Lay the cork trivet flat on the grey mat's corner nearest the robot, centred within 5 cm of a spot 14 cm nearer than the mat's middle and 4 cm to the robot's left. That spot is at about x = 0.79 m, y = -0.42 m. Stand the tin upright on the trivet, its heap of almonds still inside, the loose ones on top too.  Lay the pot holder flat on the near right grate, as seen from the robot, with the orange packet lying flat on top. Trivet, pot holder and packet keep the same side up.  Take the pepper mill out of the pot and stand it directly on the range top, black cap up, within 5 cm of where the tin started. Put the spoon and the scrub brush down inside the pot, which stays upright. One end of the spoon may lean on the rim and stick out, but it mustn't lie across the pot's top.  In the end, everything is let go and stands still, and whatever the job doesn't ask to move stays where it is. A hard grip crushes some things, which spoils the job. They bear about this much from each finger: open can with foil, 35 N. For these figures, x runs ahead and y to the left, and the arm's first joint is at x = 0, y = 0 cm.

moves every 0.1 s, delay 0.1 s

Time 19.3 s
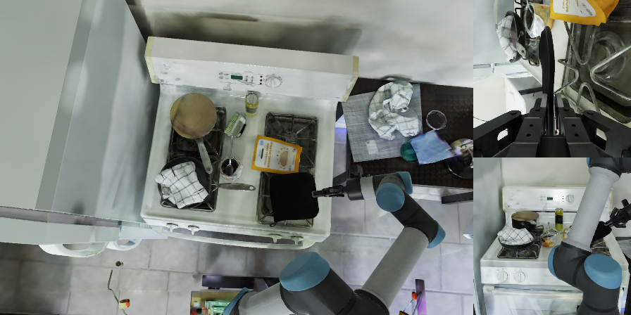C578 R570818283413550494549587504007

R499522499499500506493
R498523499499500507493
R497521499499500506493
R496522500499500506493
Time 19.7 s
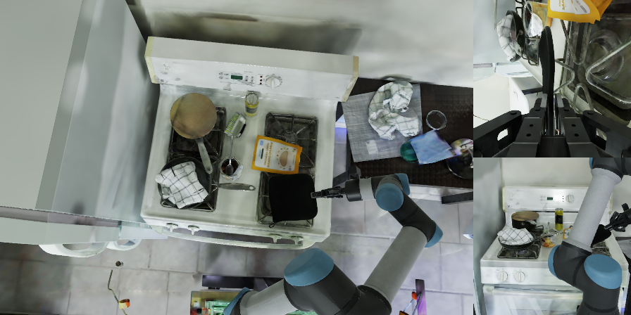C578 R570823282411546493545589503007

R496523500499501507493
R496524500499501507493
R496521500500501507493
R497521499500500505493
